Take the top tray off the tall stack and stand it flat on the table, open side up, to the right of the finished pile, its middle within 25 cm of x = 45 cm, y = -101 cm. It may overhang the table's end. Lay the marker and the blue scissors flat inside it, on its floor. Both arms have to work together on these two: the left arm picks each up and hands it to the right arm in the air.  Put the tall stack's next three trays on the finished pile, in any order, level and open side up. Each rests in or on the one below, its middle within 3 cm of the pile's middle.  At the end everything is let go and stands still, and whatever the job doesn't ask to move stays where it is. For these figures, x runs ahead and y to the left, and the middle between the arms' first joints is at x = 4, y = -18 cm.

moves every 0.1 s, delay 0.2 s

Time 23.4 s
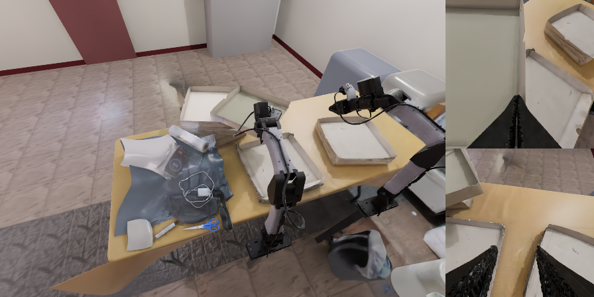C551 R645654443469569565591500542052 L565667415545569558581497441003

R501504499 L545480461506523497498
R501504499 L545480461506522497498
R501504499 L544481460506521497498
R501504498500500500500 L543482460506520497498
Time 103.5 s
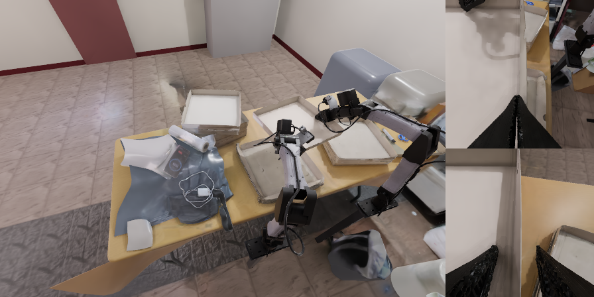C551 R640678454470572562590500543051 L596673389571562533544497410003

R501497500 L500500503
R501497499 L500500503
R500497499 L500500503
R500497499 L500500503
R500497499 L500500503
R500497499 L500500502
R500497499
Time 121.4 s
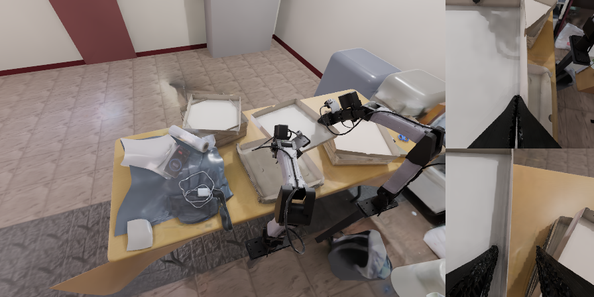C551 R643681449473576558590498544051 L594680389571562534544498410003

R488502518506502505500 L501497502
R488500518506502505500 L501496503
R488498517506502505500 L501496504
R488498517506502505500 L501495504
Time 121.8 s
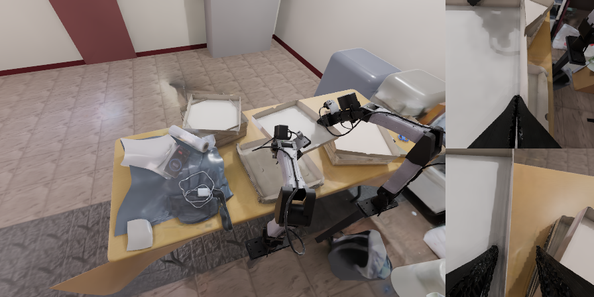C551 R643683449473576558590498544051 L595681388571562532544496410003

R488498517506502505500 L501496504
R489498517505502505500 L501496504
R490499515505502504500 L501497504
R492498511504501503500 L501497504
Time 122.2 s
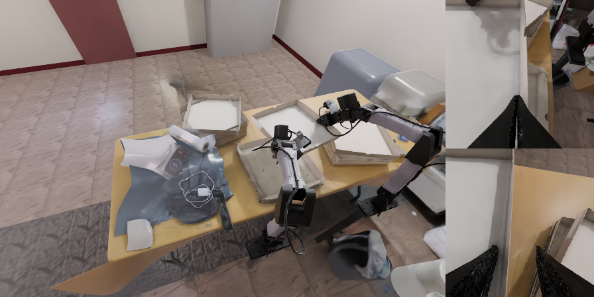C551 R642683451472575560590499544051 L595680388571562532544496410003

R495496508503501503500 L501496504
R498496505 L501497503
R499498502 L502498503
L502499502
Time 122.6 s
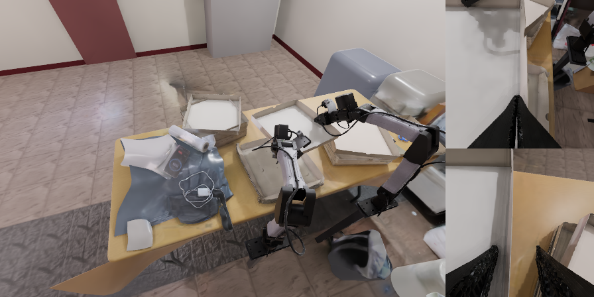C551 R640682454470572563590500543051 L594680388571562533545497411003

L501499502
L501499502
L501499502
L501499502
L501499502
L501499502
L501499501
hold
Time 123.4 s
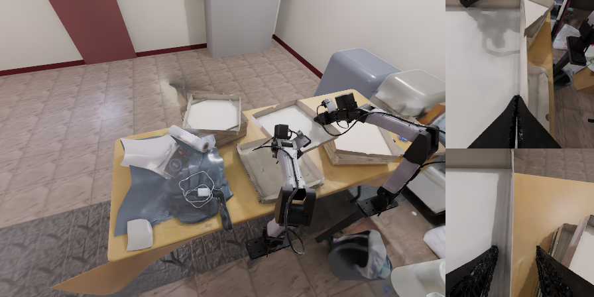C551 R640683454470572563591500542051 L595680389571562533544497410003

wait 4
R500499499500500500460
R500499499500500500460
R501500499500500499468
R502501500500500499488 L497500501
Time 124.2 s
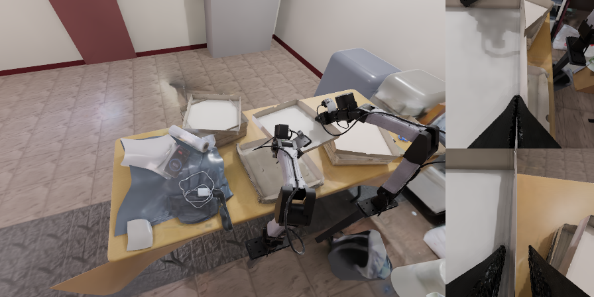C551 R640682454470572563590501543012 L595680388572561533543497410003

R504501500 L497500501
R503501500 L497500501
R503501500 L498500501
R503501500
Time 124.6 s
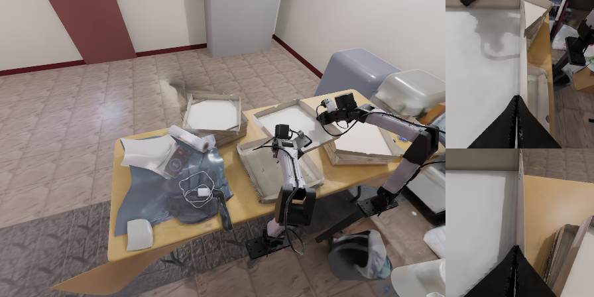C551 R639682453469572563590501543003 L596680389572561533543497410003

R502501500
R502501500
R502501500
R502501500
R502501500
R502501500
R502501500
R502501500
R502501500
R502501500
R502501500
hold
R502501499
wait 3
L499500500500500500540
L499500500500500500540
R498499499 L498503497497498501540
R489493501502501505498 L496512491491497502523
R488490502503501506498 L496514489490497502516
R490490504503502506498 L496514489490497502505
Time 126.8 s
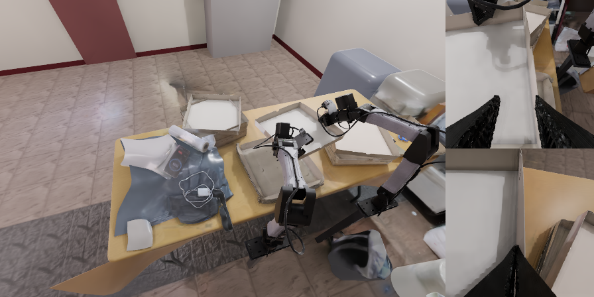C551 R643685453473575560590496544003 L597676391574556536541505409059

R490490503503502506498 L496514490490497502500
R491491504503501505498 L496513491491497502500
R494492504503501504498 L496511493493497502500
R497494503502501503498 L497508495495498502500
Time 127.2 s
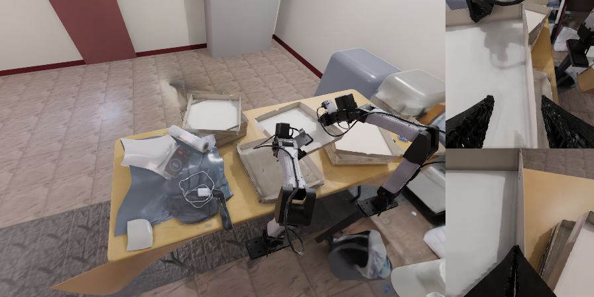C551 R641684453472574561590499543003 L596677390573558534542501409064

R498495502 L498506496497499501500
R499497501 L492496495
R500498500 L486486494
R514499498500501500498 L478479497501498500500
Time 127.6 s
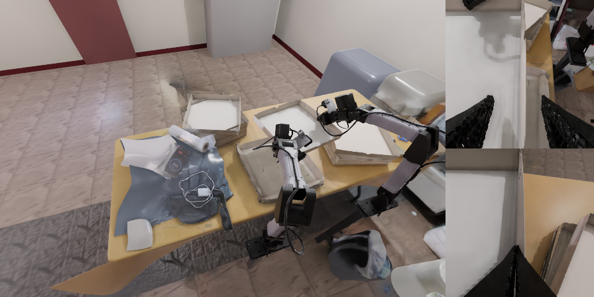C551 R640683454471572563591500542003 L595679388572561533543497410064

R528501497500503500498 L475471501504498499500
R540502495500505500498 L475470507505497498500
R549498493501506500498 L475474510505496498500
R548490494503506501498 L476479514505495497500
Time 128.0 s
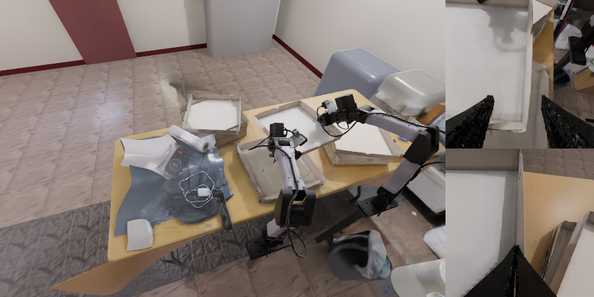C551 R645687453474574562592500539003 L586675388568563536550496413064

R544489493503505501498 L476484517504494497500
R543492493503504501498 L477488521504494497500
R543496492502503500498 L477490525504493497500
R544498492501503500498 L477493528503492496500
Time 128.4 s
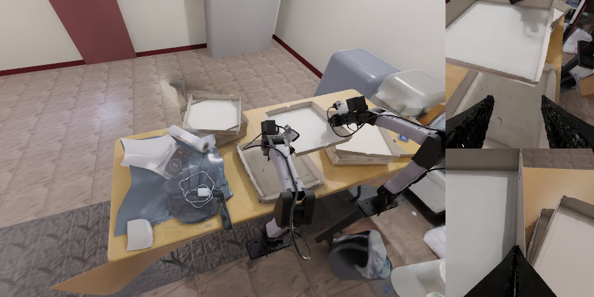C551 R660686453480573565596500530003 L577672392565562544558498419064

R542497492502503500498 L476496532503491496500
R542497491502503500498 L474496535505490497500
R541497490502502500498 L473494537506490498500
R541497491502502500498 L472495538507489498500
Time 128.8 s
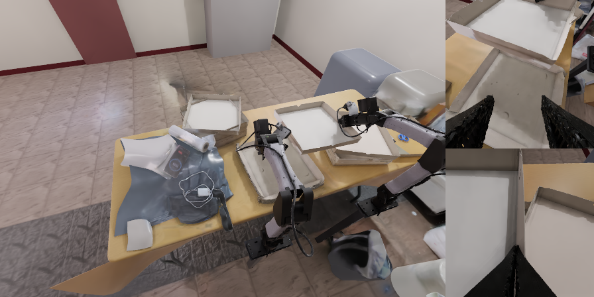C551 R675687451485573566598500522003 L569672396561562550566495425064

R541497491502502500498 L471497539507489499500
R540498491501502500498 L470499539506488499500
R539499491501502500498 L469502539506488500500
R539499490501502500498 L468503539506487500500
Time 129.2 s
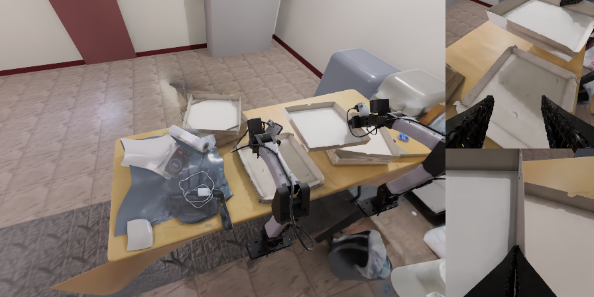C551 R690687450490573568599500514003 L562672403556559558574495433064

R539501489501502500498 L468503538506487501500
R538500489501501500498 L467505538506487501500
R538500490501501500498 L467508538506487501500
R537499491501501500498 L467510538506487500500
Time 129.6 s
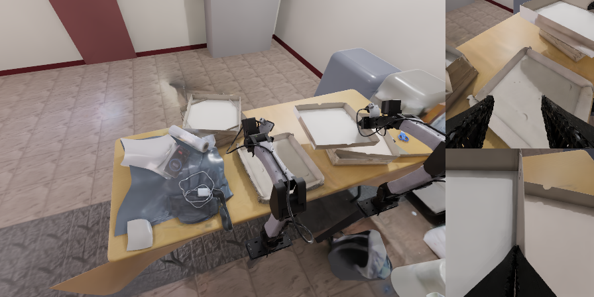C551 R704689449496573568600500506003 L554674410548559565582495443064

R537500490501501500498 L467512537506487501500
R536501490501501500498 L467514536505487501500
R536502490501501501498 L467516536505487501500
R536504491501501501498 L468517537504486501500
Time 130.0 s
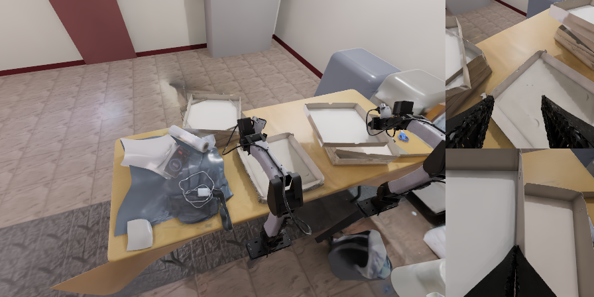C551 R719689447501573569600500498003 L546677417540557572589497454064

R535505491500501501498 L468517538505486501500
R535507493500501501498 L469516539505486501500
R535510494499501501498 L469513541505485501500
R536513496499501501498 L470510543506485501500
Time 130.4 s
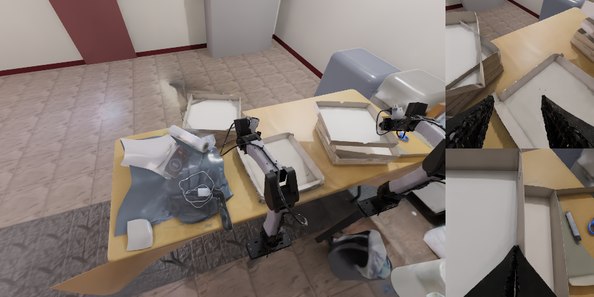C551 R732688445506571570600500491003 L539682425531557577594496465064

R537512497499501501498 L472506545507485502500
R523506499 L478497538508489503500
R519508501501498500498 L481493538509490503500
R515509502502497500498 L483492537508491503500
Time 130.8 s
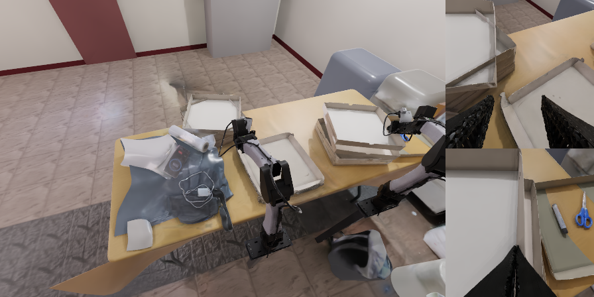C551 R745693442510573567599501484003 L532688432520558579598495479064

R516512501502498500498 L485494538508491503500
R512512499 L490496531507494503500
R504516499500497501498 L494497528506495503500
R499520498499496502498 L495495528507496503500
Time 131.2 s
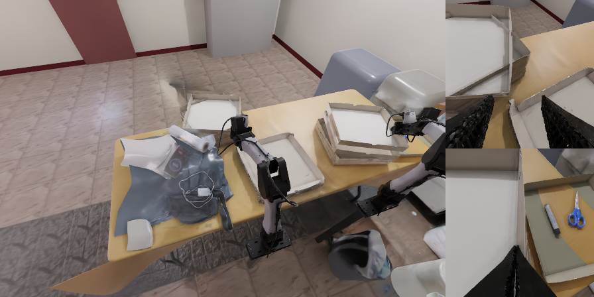C551 R751694443513571569598500482003 L528688437513557581599496487064

R498524497498497503498 L495494529507496503500
R498524496497497503498 L495496528507496503500
R499521497498497502498 L495497527506497503500
R499519497498497502498 L496496526507497503500
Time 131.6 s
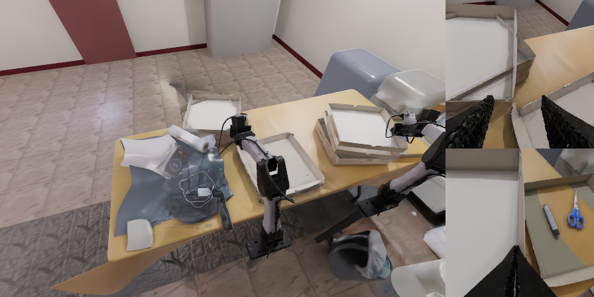C551 R751697443512571569599500483003 L527689440509556582600496491064

R499519496498497502498 L496495526507497503500
R498520496498497502498 L497495525507497502500
R498517495498497503498 L498495523506498502500
R498514496498497503498 L498495521506499503500
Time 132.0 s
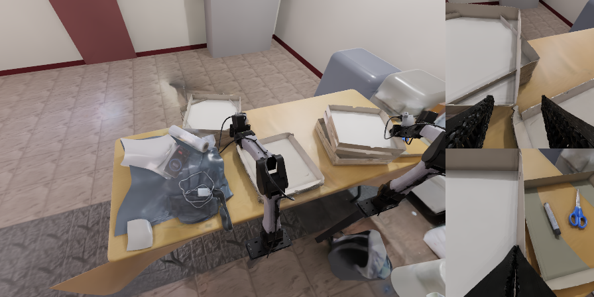C551 R751700444513571569599499483003 L526689442507556582600497494064

R498512496498497503498 L498495519506500503500
R497511496498497502498 L499496519506500503500
R496511496498497502498 L499496519506500503500
R497511495498497502498 L499496519506500503500
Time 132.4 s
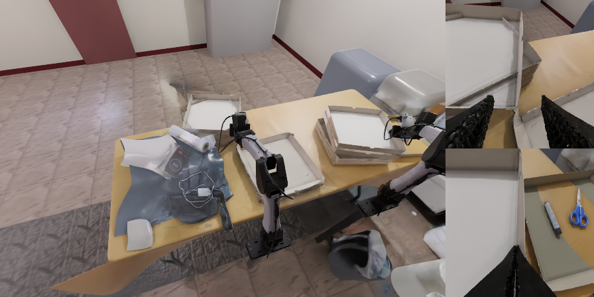C551 R752701444512571569599499483003 L526689443506556583600497495064

R497511495498498502498 L500496515505501502500
R498508496 L500496510504501502500
R498504498 L499494505503500501500
R498502499 L499495503
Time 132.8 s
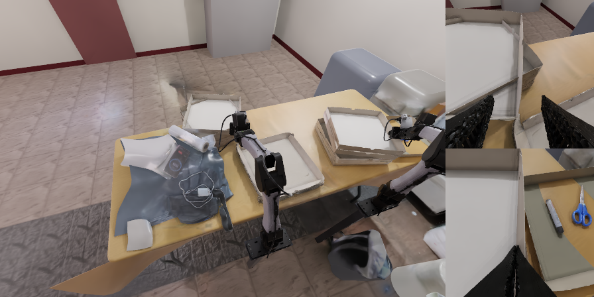C551 R751703443510572569599501484003 L526689447505553584600498495064

R498502499 L500498501
R499502499
R499502499
R499502499
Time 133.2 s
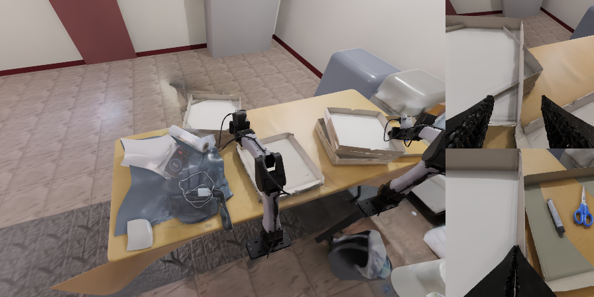C551 R751703443510572569599501485003 L526688448505551586600499495064

R499502499
R499502499
R499502499
R499502499
R499502499
R499502499
R499502499
R499502499
R499502499
R500502499
R500501498
R500501498499500501524 L500505506496501500462
R500501499499500501524 L501509513493501501462
R499501499499500501517 L501513518490501501480
R500499500 L502519514488501501500
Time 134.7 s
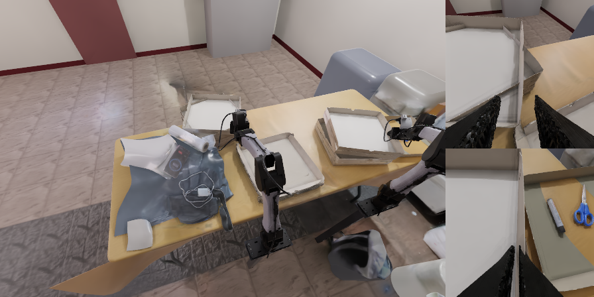C551 R751704443510572569599501485025 L525687451505552585600499495027

R500497501 L502520506489501500500
R501497502 L501521501491501500500
R501496502 L500519499493500500500
R501497502 L500516501495500500500
